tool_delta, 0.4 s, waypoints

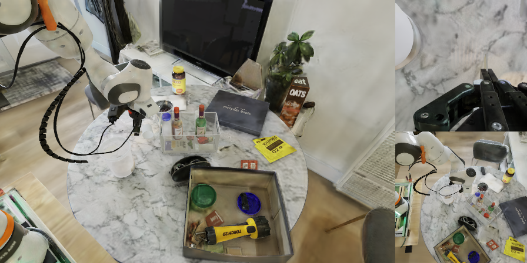R -255 673 667, -21 98 2, -12 -4 99, 2. Camera 742, 2 70 71, 100 -3 0

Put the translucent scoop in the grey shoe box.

R508484491505500502498
